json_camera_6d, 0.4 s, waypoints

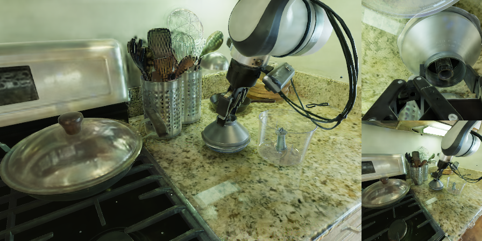R 125 -6 625, -18 79 59, -59 39 -71, 55. Camera 366, -1 -89 -45
{"arm": {"position": [0.125, -0.006, 0.625], "rotation": [0.790, 0.470, -0.393, -0.586, 0.392, -0.709], "gripper": 0.055}}

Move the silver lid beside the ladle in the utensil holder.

{"arm": {"position": [0.117, -0.010, 0.633], "rotation": [0.779, 0.495, -0.386, -0.592, 0.376, -0.713], "gripper": 0.016}}
